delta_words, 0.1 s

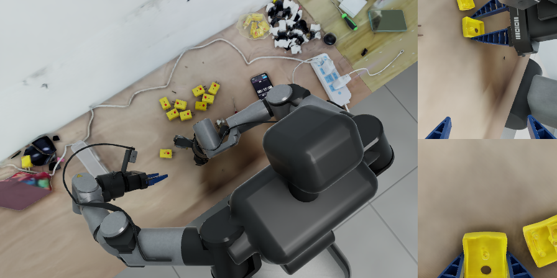R -29 1321 247, -13 99 1, 18 1 98, 33. L -179 1203 141, 78 56 29, 62 -77 -17, 60. Camera 1336, 0 97 23, 100 0 0

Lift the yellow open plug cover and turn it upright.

R up 6 tipaway 0 close 10 L right 0 tipaway 0 open 1
